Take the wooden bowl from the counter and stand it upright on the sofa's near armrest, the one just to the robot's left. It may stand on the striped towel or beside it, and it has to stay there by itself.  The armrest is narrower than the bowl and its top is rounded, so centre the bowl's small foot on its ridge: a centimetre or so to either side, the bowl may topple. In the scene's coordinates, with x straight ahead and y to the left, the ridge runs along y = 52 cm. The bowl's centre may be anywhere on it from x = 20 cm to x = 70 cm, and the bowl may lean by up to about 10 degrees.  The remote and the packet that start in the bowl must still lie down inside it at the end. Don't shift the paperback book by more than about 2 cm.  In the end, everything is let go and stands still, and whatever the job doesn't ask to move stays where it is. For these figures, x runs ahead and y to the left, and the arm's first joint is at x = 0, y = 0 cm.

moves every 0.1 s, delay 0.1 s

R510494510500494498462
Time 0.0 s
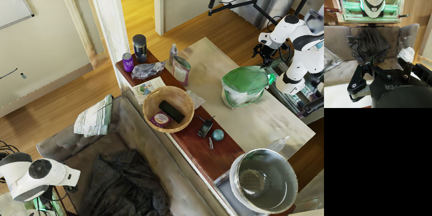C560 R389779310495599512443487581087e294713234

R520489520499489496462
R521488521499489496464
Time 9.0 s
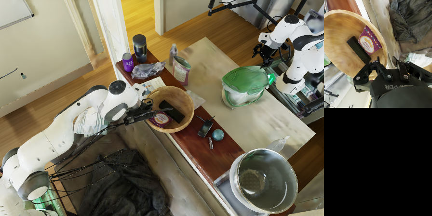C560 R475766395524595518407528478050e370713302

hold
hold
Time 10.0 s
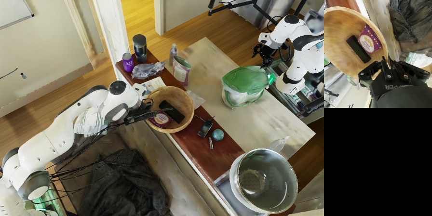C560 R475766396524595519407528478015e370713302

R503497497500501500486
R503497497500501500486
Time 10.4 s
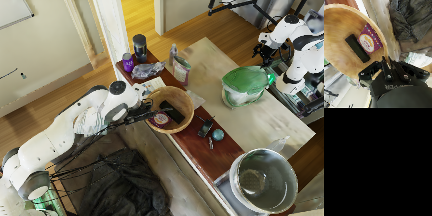C560 R475766396524595519406528478014e370713302

R502497498
R502497499
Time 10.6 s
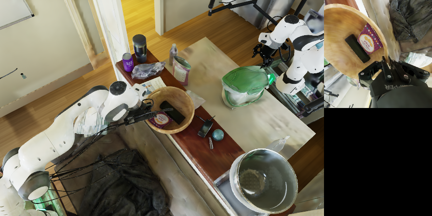C560 R475767395524595519406528478014e370713302

R501497500
R500490499
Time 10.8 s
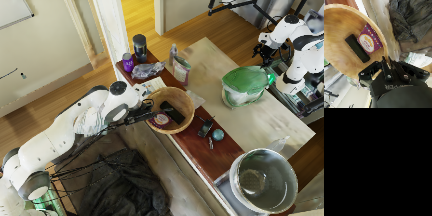C560 R475766395524595519406527478014e370713302

R498484498
R494475495
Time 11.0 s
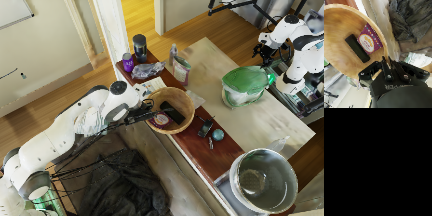C560 R475766394523596517406526478014e371713302

R491467494
R488460492502500497490
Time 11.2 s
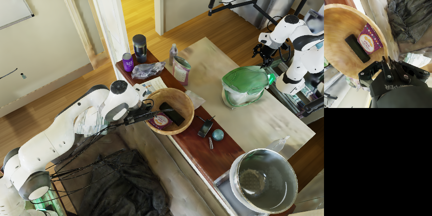C560 R475765393522596516406525478014e371713302

R484456489502499497490
R485462490502499497490
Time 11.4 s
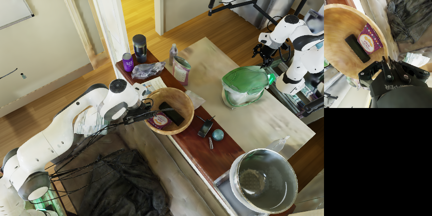C560 R474762393522596516406525479014e370712302

R487471493502499497490
R491480496502499497490
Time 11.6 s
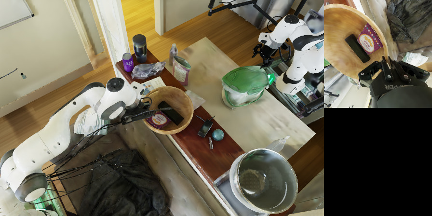C560 R472758391522596517406525479014e369711301

R493487498501499497490
R494490498
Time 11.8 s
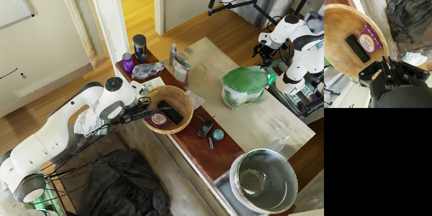C560 R472756391522596517406526479014e368710300

R494490499
R494489499501499497490
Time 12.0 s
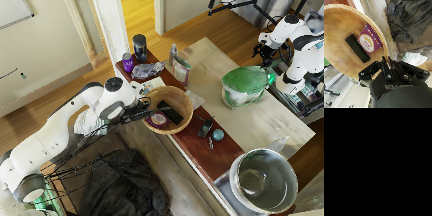C560 R472756391522596517406525479014e368710300

R495490500501499497490
R497493501
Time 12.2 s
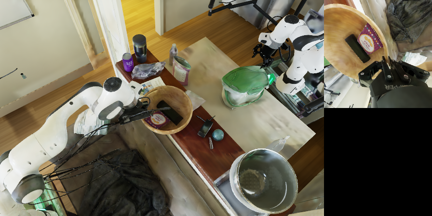C560 R471755390522596517406526479014e367709299

R500497502
R502501503
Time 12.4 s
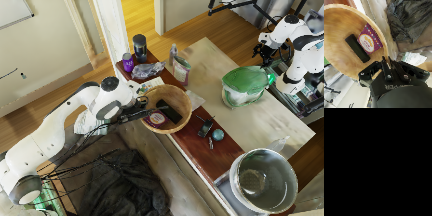C560 R470753390524596518406527478014e366708298

R503504502
R504504502
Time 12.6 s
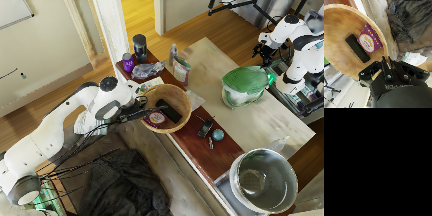C560 R470753390524595518407528478014e365708298

R503502502
R503500502
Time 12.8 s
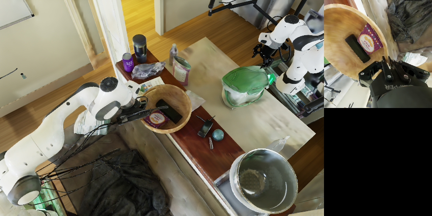C560 R470754390524595518407528478014e365708298

R503499502
R503499502
R489497497
R475496493
R460496491
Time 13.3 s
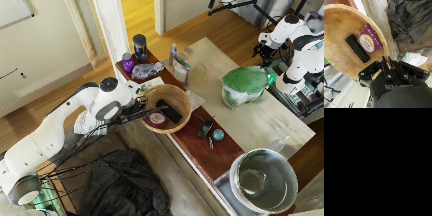C560 R469754390525595518407528478014e365708297

R447497488500498501490
R440498485500497501490
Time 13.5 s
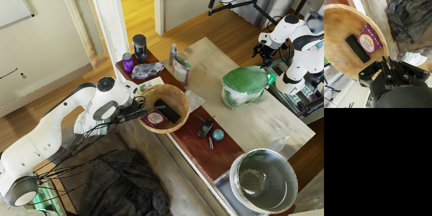C560 R466753390525595518407529478014e362706296

R452500484
R453504484500497501490
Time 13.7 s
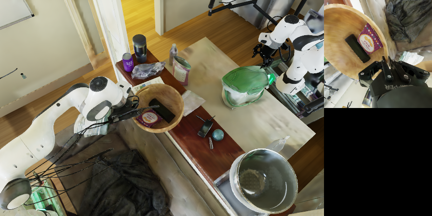C560 R456753390524595519407528476014e357702291

R453508486500497501490
R449511488500496500490
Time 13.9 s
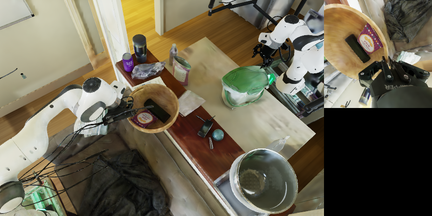C560 R452753389523595519407528475014e354701289

R456510490499497500490
R454511492500496500490
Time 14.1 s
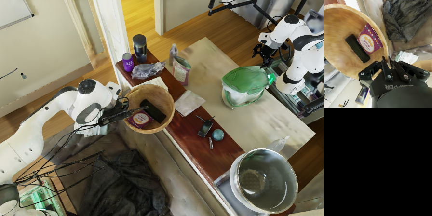C560 R446754389523595520408528473014e351699286

R453513493500496500490
R450515493500496500490
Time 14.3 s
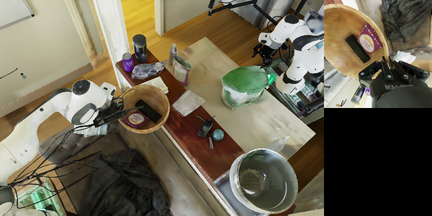C560 R441756389522595520408527471014e348698284

R458512493500497500490
R458514494500497500490
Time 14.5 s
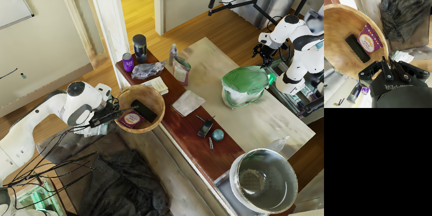C560 R434758389522595520409527469014e345697281

R457515495500496500490
R454517497500496500490
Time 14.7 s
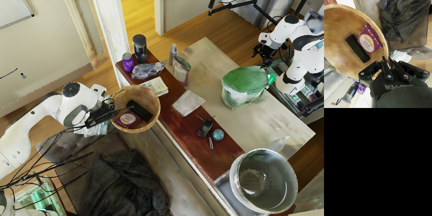C560 R429760390521596521409527468014e343696279

R462514496500497500490
R461515498500497500490
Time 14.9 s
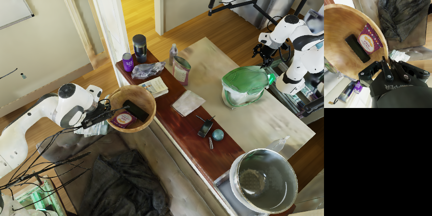C560 R423763391520596521410527465014e341696278

R461517498500497500490
R458519500500496500490
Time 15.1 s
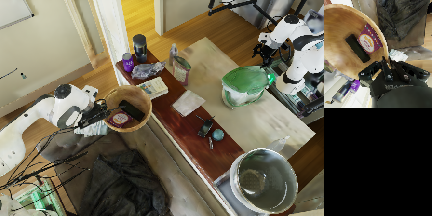C560 R418765392520596522411527464014e340696277

R464516498499497500490
R464517499499497500490
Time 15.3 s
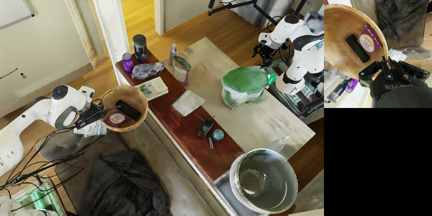C560 R412768394519596522411526462014e339695276

R463518501500497500490
R461520502500496500490
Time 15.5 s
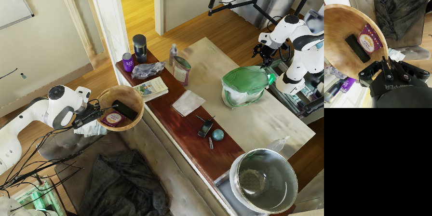C560 R407771395518596522412526460014e338695275

R467517500
R466518501500497500490
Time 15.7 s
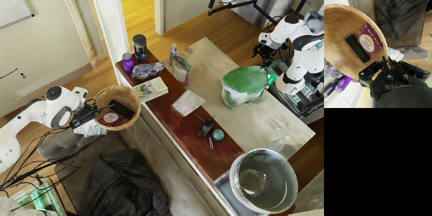C560 R402774397517596523413526458014e337695275

R466519502500497500490
R463521503500497500490
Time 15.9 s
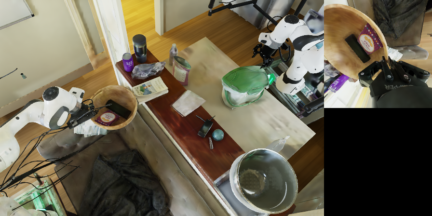C560 R397777399517596523414526456014e336695276

R470517501
R469519502499497500490
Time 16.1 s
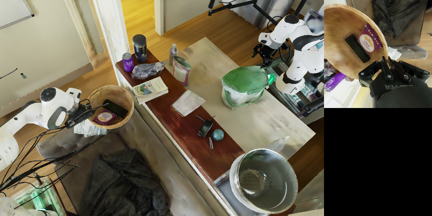C560 R390781401516596524415526454014e336695276

R469521505499497500490
R467524508499497500490
